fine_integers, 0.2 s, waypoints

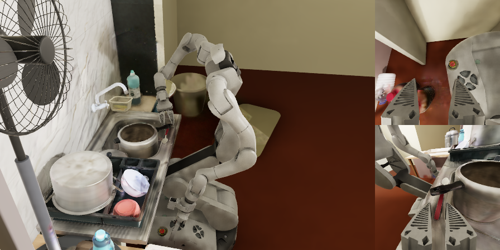R 127 -202 15, -22 77 -61, 98 18 -12, 48. L 74 326 -334, 37 10 -92, -14 -98 -17, 119. Base. Camera -33 1521 1206, 2 -83 -56, -100 -2 0
12731,-20179,1478,-15186,-17205,-6151,4775,7430,32590,-33365,-29418,2595,-5498,11864,0,0,0

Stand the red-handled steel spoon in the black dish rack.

12691,-20255,1378,-15213,-17212,-6108,4516,7451,32609,-33360,-29419,2595,-5527,11865,0,0,0
